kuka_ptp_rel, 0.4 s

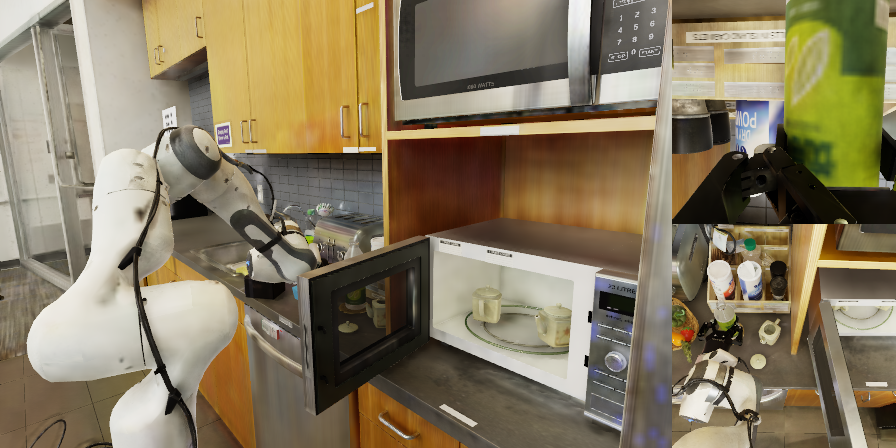R joints 64 42 -45 -106 -105 148 152, 735 211 113, 91 -32 -24, 33 94 0, 61. Camera -231 -559 504, 74 65 -19, 65 -76 -4

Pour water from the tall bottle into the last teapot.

PTP_REL {A1 0.61, A2 -2.44, A3 -0.56, A4 -0.99, A5 1.95, A6 -0.08, A7 -3.27}
GRIP(21.7)
